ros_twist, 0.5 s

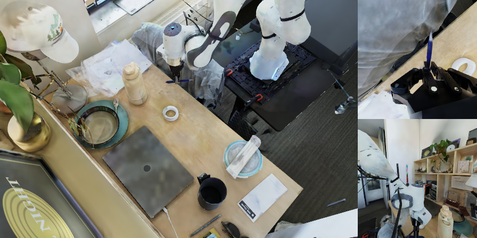R 424 -213 88, -3 2 -100, 62 78 0, 13. Camera 930 389 1219, -29 -34 -89, -75 67 -1

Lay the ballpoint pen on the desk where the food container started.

twist: {linear: {x: 0.057, y: 0.108, z: -0.001}, angular: {x: 0.00, y: 0.01, z: 0.15}}
gripper: {position: 0.000}
